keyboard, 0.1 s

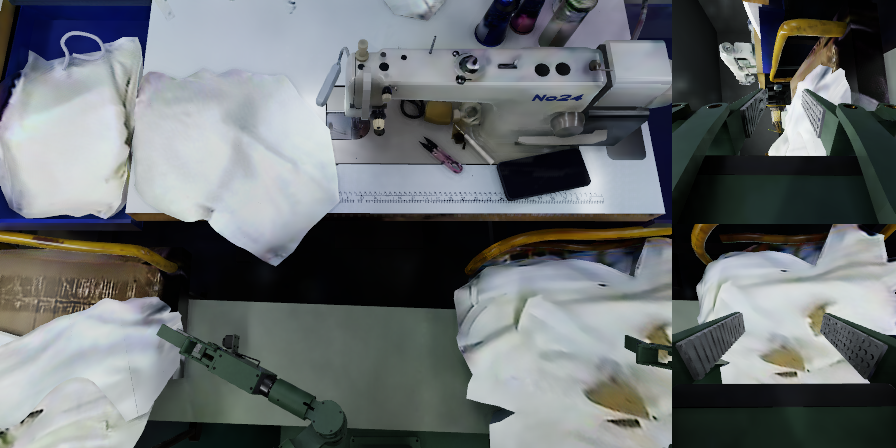R 567 868 25, 0 96 28, 100 0 -2, 85. L -314 941 42, -88 21 42, 19 98 -9, 45. Camera 1182, 0 96 27, 100 0 0

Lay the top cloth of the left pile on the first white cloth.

L> d2 f5 j1 z6
